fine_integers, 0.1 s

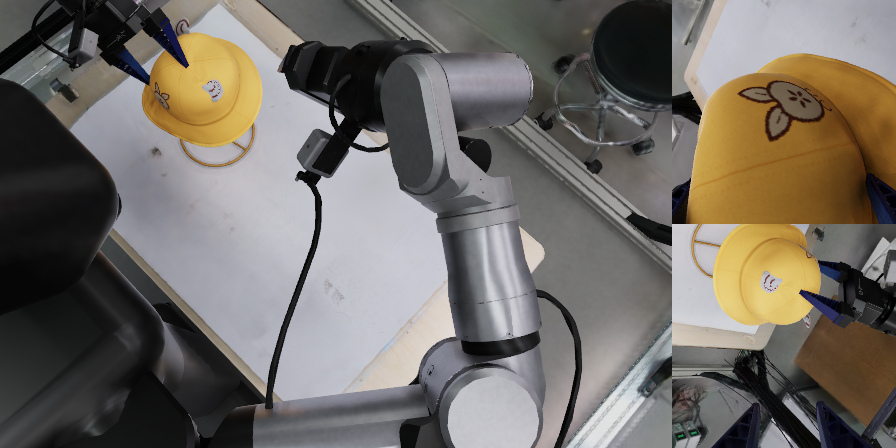R 388 12 517, -9 67 -74, -47 63 62, 33. L 327 279 272, 3 -78 -63, -53 52 -67, 94. Camera 155 -277 1168, 20 18 -96, 69 -72 1
38759,1221,51699,-7403,27512,10910,3313,32682,27930,27159,7449,-25520,12307,9421

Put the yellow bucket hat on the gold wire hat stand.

38763,1228,51688,-7397,27511,10899,3399,32603,28005,26964,7499,-25514,12246,5417
